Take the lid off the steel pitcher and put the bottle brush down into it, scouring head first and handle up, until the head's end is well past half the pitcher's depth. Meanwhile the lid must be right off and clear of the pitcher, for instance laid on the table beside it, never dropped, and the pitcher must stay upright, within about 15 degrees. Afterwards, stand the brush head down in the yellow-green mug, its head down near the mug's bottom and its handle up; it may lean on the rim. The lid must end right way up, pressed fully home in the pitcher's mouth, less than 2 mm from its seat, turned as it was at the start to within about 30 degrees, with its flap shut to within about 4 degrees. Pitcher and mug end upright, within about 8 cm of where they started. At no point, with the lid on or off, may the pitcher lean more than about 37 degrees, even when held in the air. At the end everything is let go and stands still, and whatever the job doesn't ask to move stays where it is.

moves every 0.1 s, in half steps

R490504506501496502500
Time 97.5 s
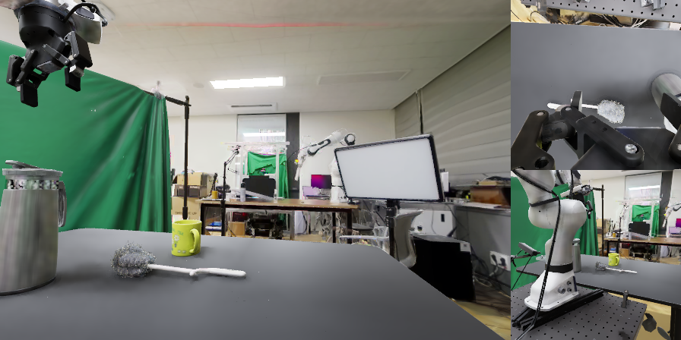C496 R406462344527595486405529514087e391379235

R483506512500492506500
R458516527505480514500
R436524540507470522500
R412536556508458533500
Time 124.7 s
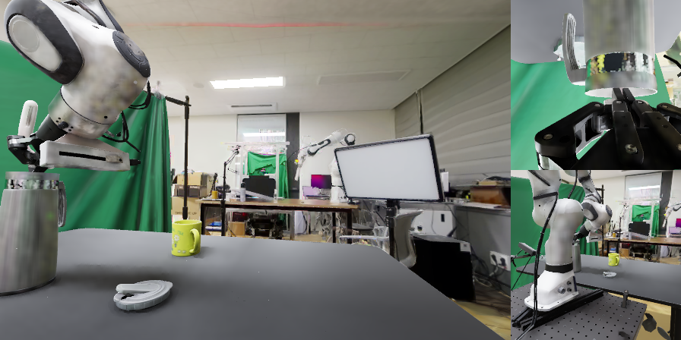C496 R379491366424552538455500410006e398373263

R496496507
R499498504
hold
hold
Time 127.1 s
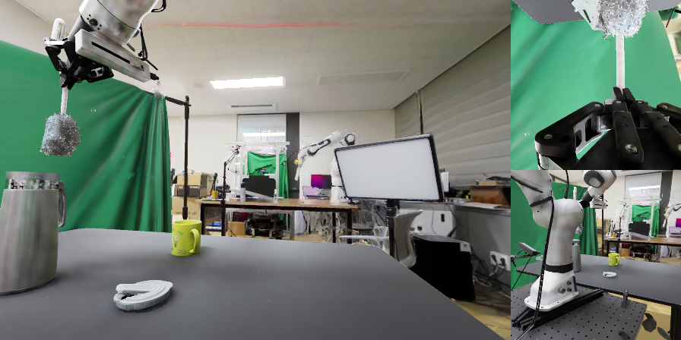C496 R385440375425550543452503412006e389378241

R626544604488520499494
R639568620488528499494
R642584624490536498494
R639588626493542496494
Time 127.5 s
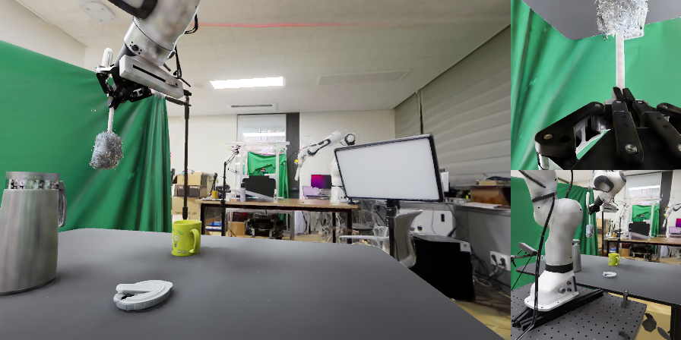C496 R404448390433553552439499421006e397373256

R637586625495546497494
R634584624497546497494
R634584624497546495494
R633586626497546495494
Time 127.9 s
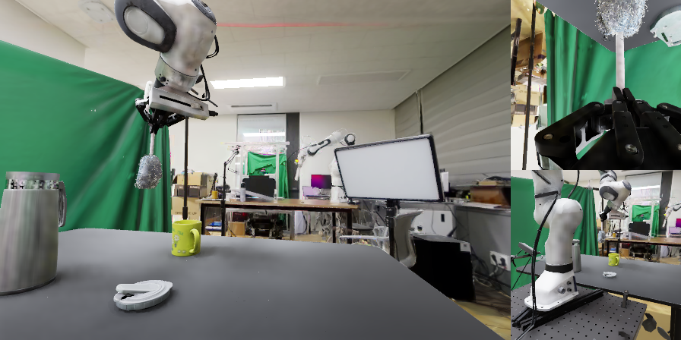C496 R423460408449555566421499439006e405373272

R621586615497542495494
R611586606497538497494
R588578584499530498494
R569570569499522496494
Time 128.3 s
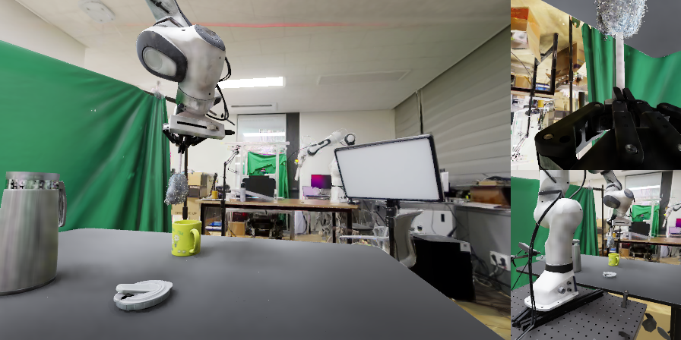C496 R438472421463557573410498456006e413376286

R545552544501514496494
R528536528501508496494
R515520516
R510508509
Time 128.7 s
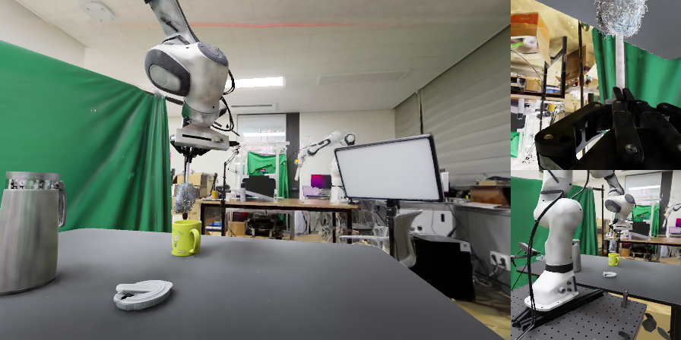C496 R442477425466557575408497460006e416379292

R507504504
R506502501
R506504501
R506504501
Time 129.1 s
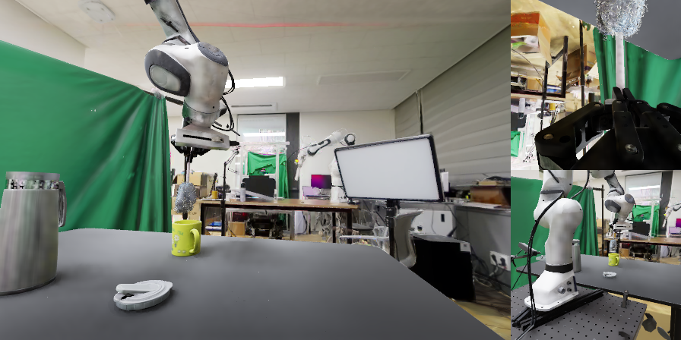C496 R442477426467557575408498460006e416379292

R504504501
R504504501
R502504500
hold
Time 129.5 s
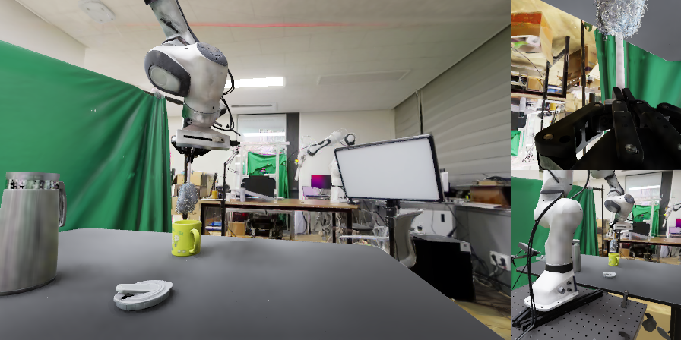C496 R443478426467558575408499460006e416379292

hold
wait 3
R500506500
R500512500
R500530500
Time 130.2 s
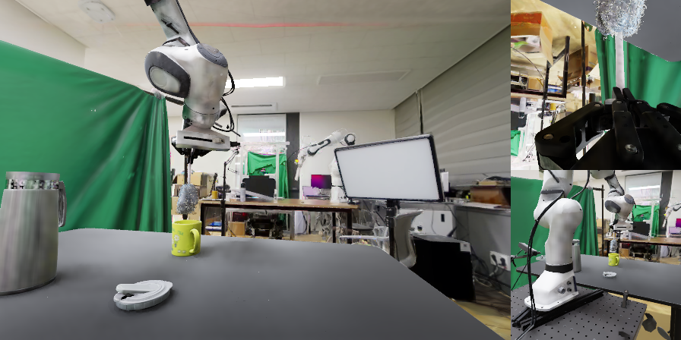C496 R443478426467557575408500461006e417379293

R500546500
R500562500
R500574500499498498494
R499576506495498497494
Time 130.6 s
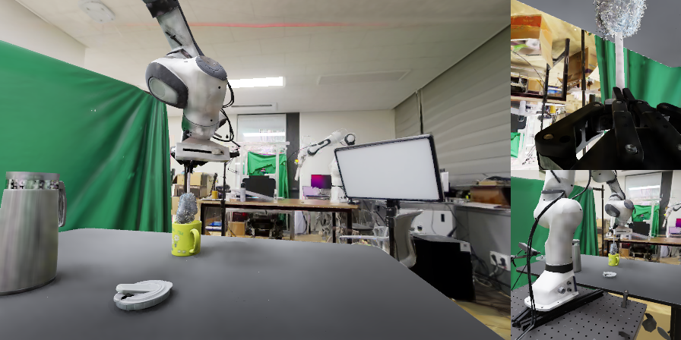C496 R443487426468558575408500460006e418381297

R497574512491498496494
R494566523485498494494
R493562529479498493494
R492560531475498492494
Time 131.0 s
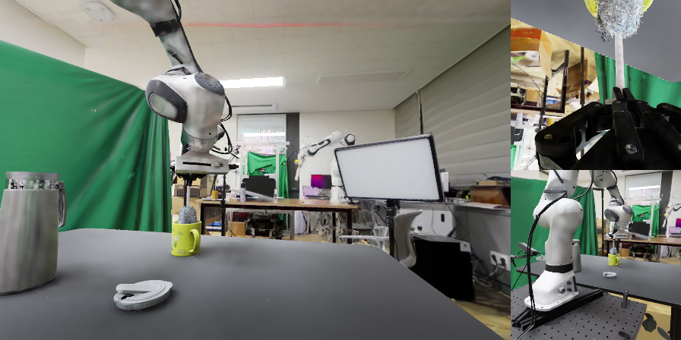C496 R442497428469564571409500460006e421385303

R492556531473500493494
R495548528477502494494
R499542520480502497494
R503530511486502499494
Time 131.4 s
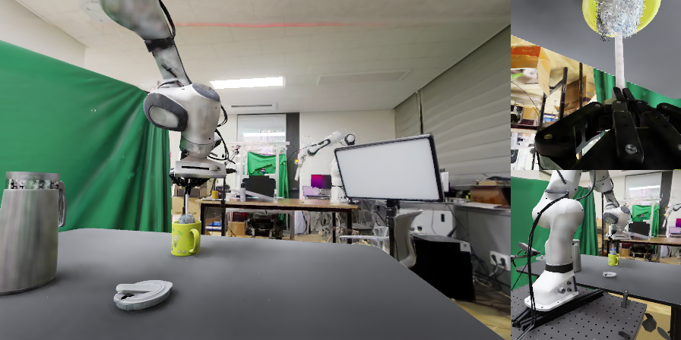C496 R440504432471571564409500459006e421388309

R507522504492502500494
R508514500494502500494
R507510496494502500494
R507506496
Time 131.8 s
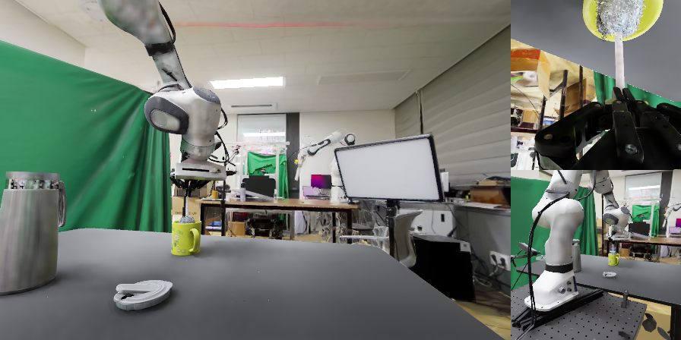C496 R440505432471572563409499459006e421389310

R507506496
R505506495
R505504495
R505504495
R503504495
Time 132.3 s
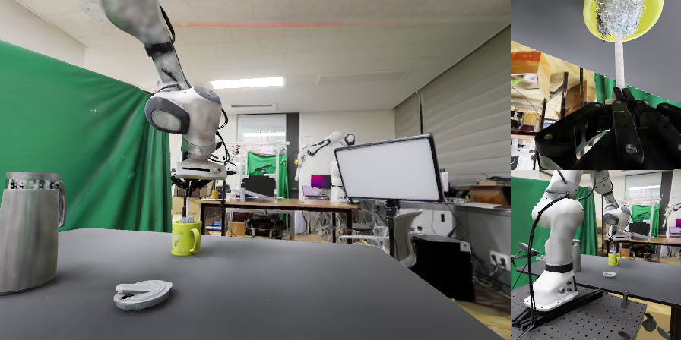C496 R441506432472573562408499460006e421390310

R501504496
R501504496
R499504498
R499502498
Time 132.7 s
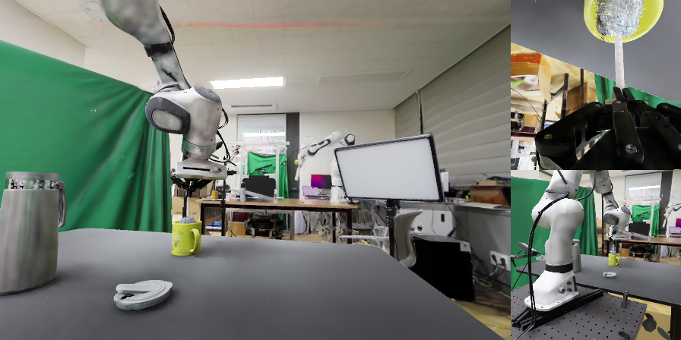C496 R441506432472573562408498460006e421390310

hold
hold
R499502498500498500540
R499502498500498500540
R499500498500500500540
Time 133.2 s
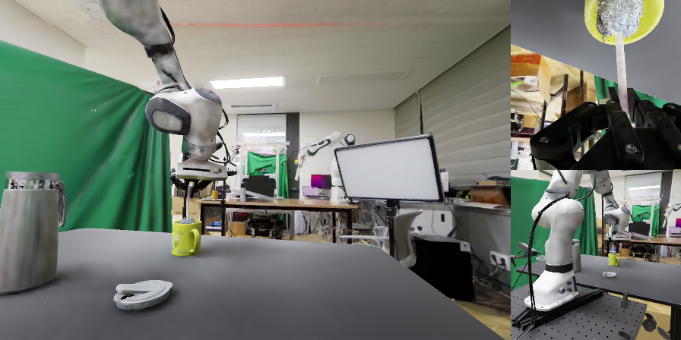C496 R441507432472574561408498460020e421390311

R498498500500500500540
R498494501502500500533
R498494501502500500524
R498494501502500500515
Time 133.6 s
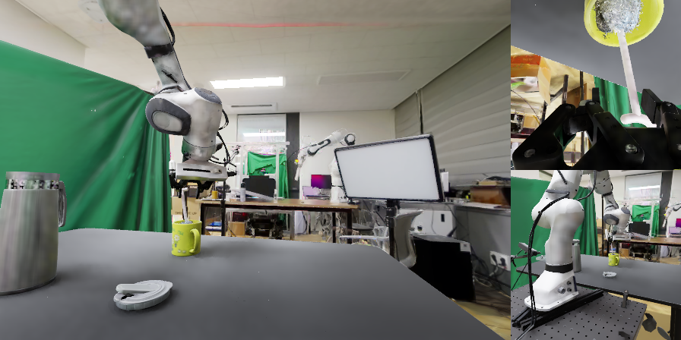C496 R441507432472574561408498460055e421390311

R498494501502500500506
R498494501
R498494501
R498494501
R498494501
R498494501
R498494500
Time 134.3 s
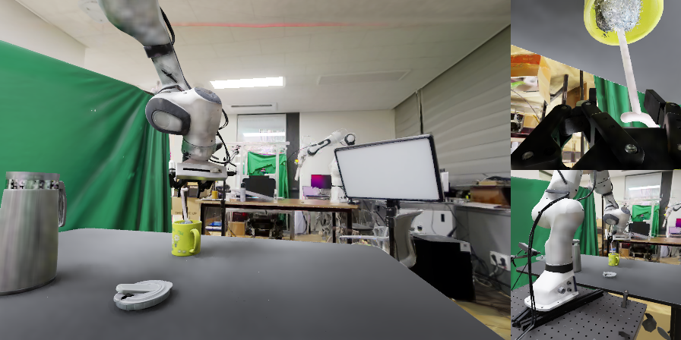C496 R441507432472574562408498460057e421390311

R500496500
hold
hold
R501496494
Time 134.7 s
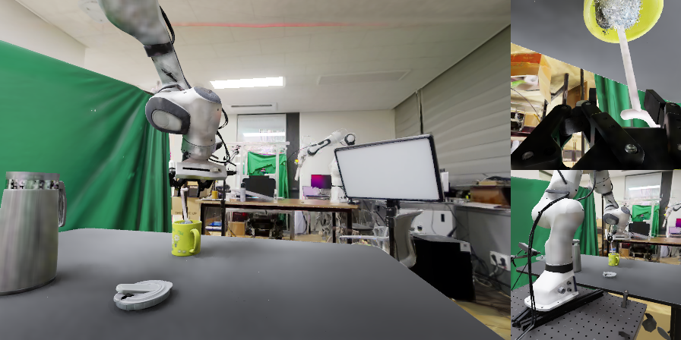C496 R441506432472573562408498460057e421389310

R505492489
R509480473498500500500
R515468456496502501500
R518466420489514503500
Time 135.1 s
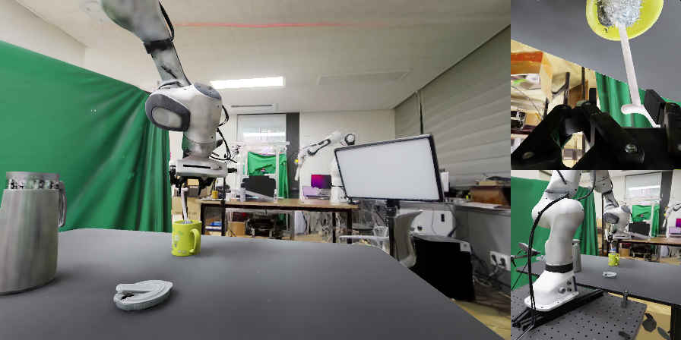C496 R442503431473573563408499462057e420388308

R518468389480526505500
R511490352469544509500
R504510328458558510500
R496534313450570510500
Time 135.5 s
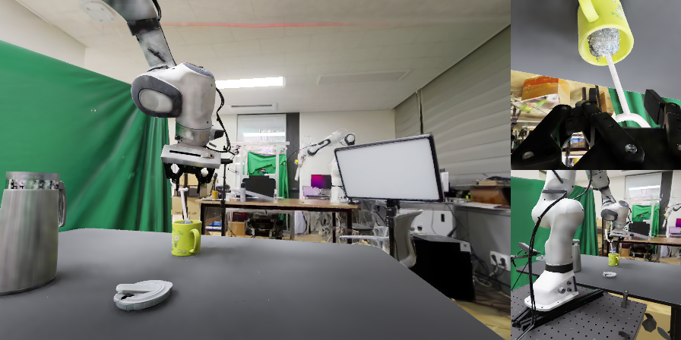C496 R445503414482580557402490482057e416382299

R490530353459556506500
R487534363461556507500
R492524395472546505500
R497530390468550504500
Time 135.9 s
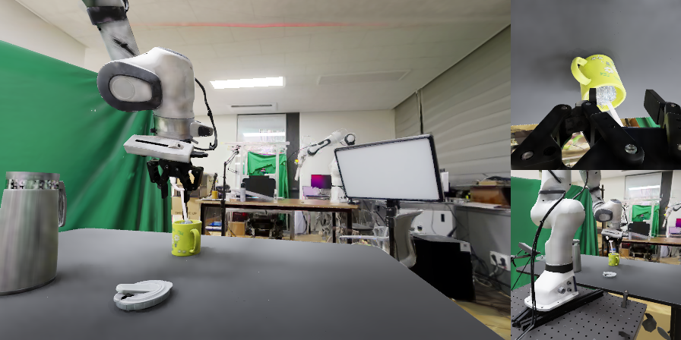C496 R443508395491589545402485510057e412378290

R499524405472544503500
R498528394470550505500
R495524404474548504500
R493534379466560504500
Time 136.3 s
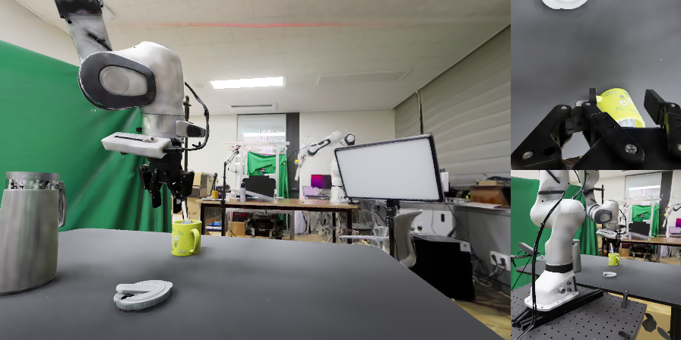C496 R443514381497595531407486534057e410376286

R492544353457572506500
R490558343455578507500
R490568335452580509500
R496566359459568506500
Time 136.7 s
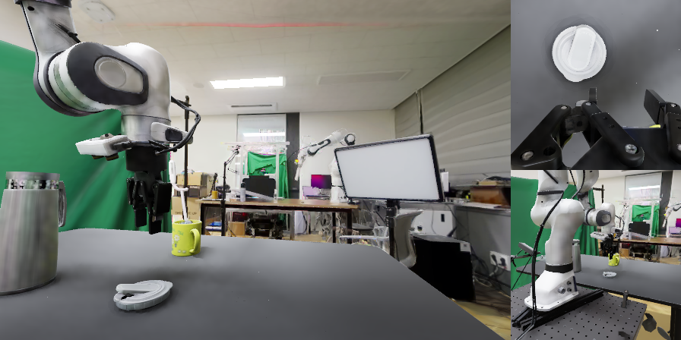C496 R441523361500599511425493565057e410375282

R500560393468554504500
R504546437481534501500
R504538466487520501500
R508528485492512500500
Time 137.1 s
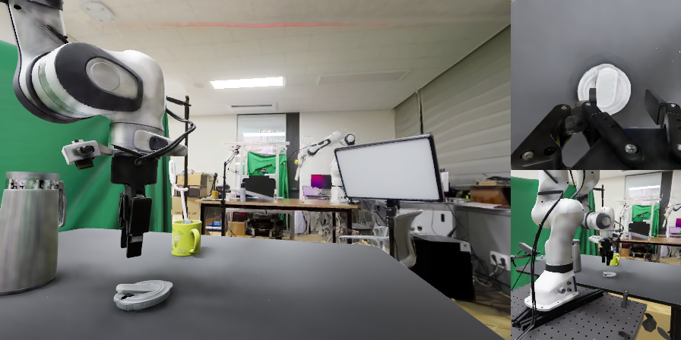C496 R440529350499600502436498577057e411375283

R509518496494508499500
R510512501497506497500
R511506505
R513506505
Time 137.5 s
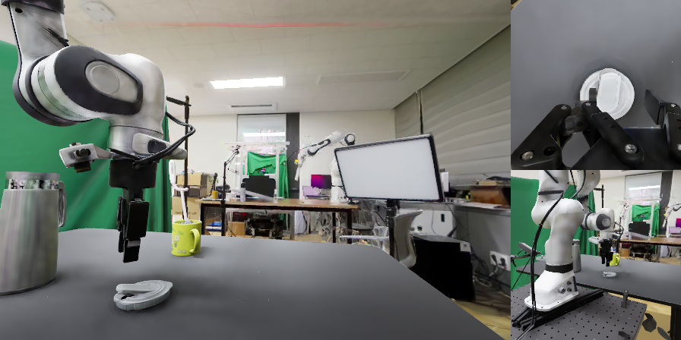C496 R440530349499600500438499578057e412376284

R513506505
R511506507
R509504506
R507504506
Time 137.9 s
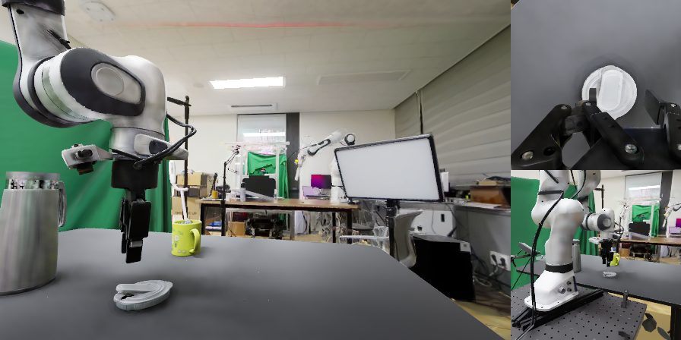C496 R441531350500600500439500579057e412376285

R503502503
hold
hold
hold
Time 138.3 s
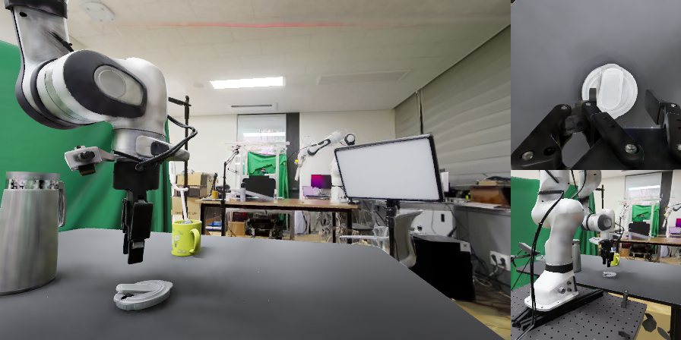C496 R441531350500600500439500579057e413376286

hold
R500510498500498500500
R500522498500496500500
R501548494500494500500
R502572492500492500500
R500576492500492502500
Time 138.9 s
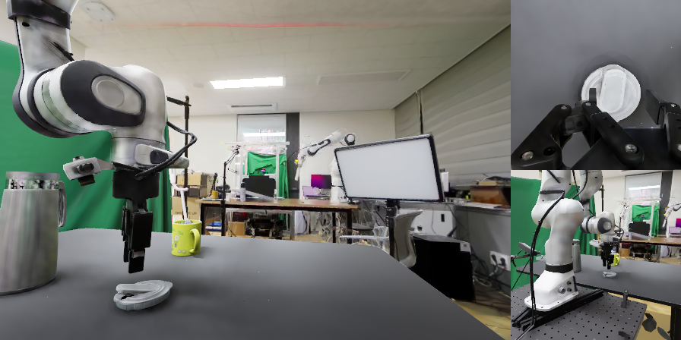C496 R442536350501600500438500579057e415378291

R500572492500492502500
R499552496500494502500
R500534502
R499516506
